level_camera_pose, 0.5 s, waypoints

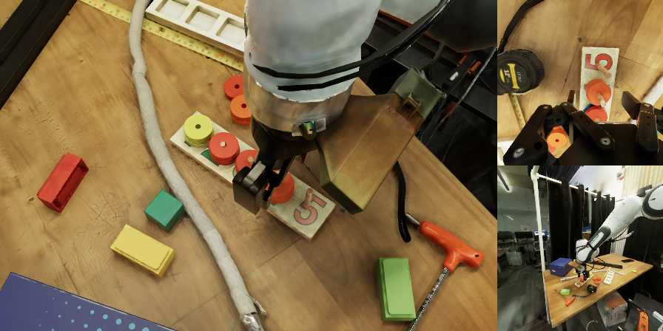R 36 505 240, 0 100 -1, -59 -1 -81, 66. Camera 546, 0 89 45, 100 0 0
R509626310500600499441499419066

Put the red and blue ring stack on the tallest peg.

R502622315500600500440501420066
